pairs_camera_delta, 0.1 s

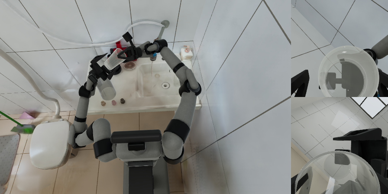R -143 -198 797, -80 33 -49, -53 -4 85, 65. L -167 -175 785, 79 -47 -38, 60 70 39, 80. Camera 1028, -2 -47 -88

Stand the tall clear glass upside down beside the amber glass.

R: position x=+0 y=-1 z=-1 rotation rx=-0.1 ry=-0.1 rz=+0.2 grip=-41 | L: position x=+6 y=+0 z=-1 rotation rx=+0.0 ry=-0.7 rz=+0.5 grip=-41
